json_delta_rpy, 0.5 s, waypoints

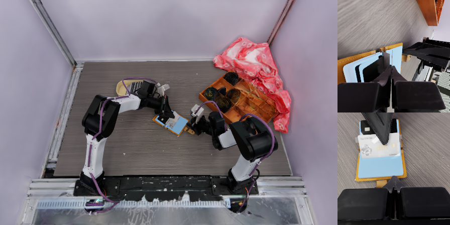R 306 -117 19, 56 74 -37, 80 -60 1, 0. L 349 -36 32, 0 -85 -52, -31 -50 81, 0. Camera -158 -29 966, 49 1 -87, -1 -100 -2

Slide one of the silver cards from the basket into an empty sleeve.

{"right": {"position": {"x": -2.2, "y": -0.6, "z": -4.3}, "rotation": {"roll": -0.7, "pitch": 1.5, "yaw": 0.3}}, "left": {"position": {"x": -4.9, "y": -2.2, "z": -2.6}, "rotation": {"roll": -1.1, "pitch": 1.3, "yaw": 0.0}}}
